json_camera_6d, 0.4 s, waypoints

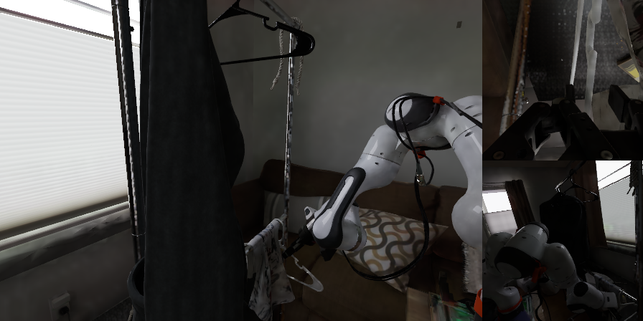R 189 375 943, -50 72 49, -62 10 -78, 38. Camera 838, 0 -98 -19
{"arm": {"position": [0.189, 0.375, 0.943], "rotation": [0.607, 0.691, -0.392, -0.619, 0.102, -0.779], "gripper": 0.038}}

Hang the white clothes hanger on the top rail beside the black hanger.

{"arm": {"position": [0.193, 0.379, 0.949], "rotation": [0.620, 0.690, -0.374, -0.620, 0.139, -0.772], "gripper": 0.038}}
